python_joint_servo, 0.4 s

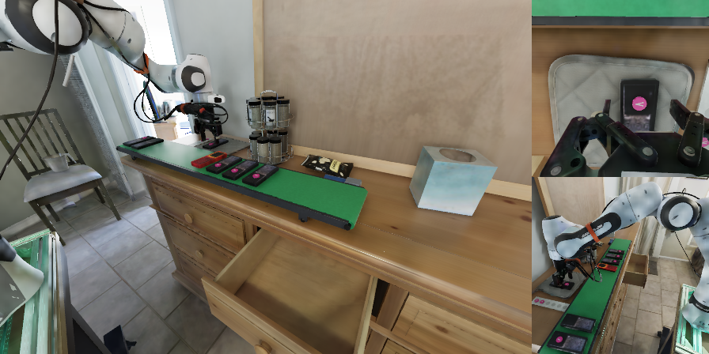R joints 11 41 11 -81 -9 121 11, 684 247 36, 0 1 -100, -24 97 1, 80. Camera 250 -611 335, 59 66 -47, 73 -68 -4
arm.servo_j([0.199, 0.711, 0.192, -1.409, -0.149, 2.109, 0.194])
arm.gripper.move(0.080)

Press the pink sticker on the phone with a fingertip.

arm.servo_j([0.199, 0.704, 0.192, -1.416, -0.147, 2.110, 0.194])
